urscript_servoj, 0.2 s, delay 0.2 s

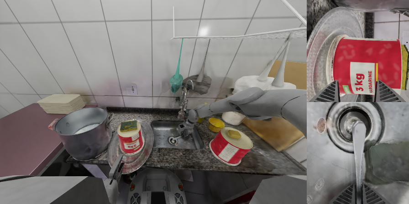R joints 12 -32 -138 -62 26 0 32, 429 -260 24, 14 8 -99, 93 34 16, 8. L joints 143 48 28 -139 -109 -48 -28, 108 203 249, 95 -4 -30, 30 -2 95, 55. Base. Camera -111 26 775, 84 0 -54, 0 -100 -1
servoj([0.2069, -0.5541, -2.4148, -1.0760, 0.4573, 0.0001, 0.5607]) # right
rq_move(238) # right
servoj([2.5030, 0.8358, 0.4881, -2.4309, -1.9097, -0.8433, -0.4832]) # left
rq_move(138) # left
set_base([0.000, 0.000, 0.0000])

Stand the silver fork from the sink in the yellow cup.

servoj([0.2825, -0.5977, -2.4322, -1.1820, 0.4572, -0.0393, 0.5631]) # right
rq_move(255) # right
rq_move(136) # left
